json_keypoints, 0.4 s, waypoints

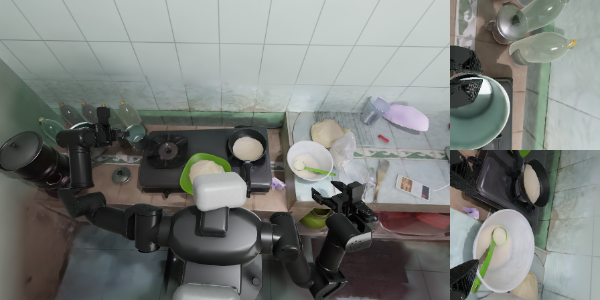R 269 -441 387, 75 33 -57, 39 -92 -1, 92. L 516 526 327, 59 -5 -81, 4 -99 10, 6. Camera -128 -41 1395, 47 3 -88, 6 -100 0
{"right": {"points": [178.8, -480.8, 455.3, 247.2, -389.6, 387.8, 291.2, -493.0, 386.3]}, "left": {"points": [445.3, 532.5, 423.6, 516.0, 512.8, 327.8, 515.0, 539.1, 325.3]}}

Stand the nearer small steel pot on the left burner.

{"left": {"points": [470.1, 422.3, 415.7, 527.5, 380.5, 318.5, 534.5, 399.1, 316.7]}}
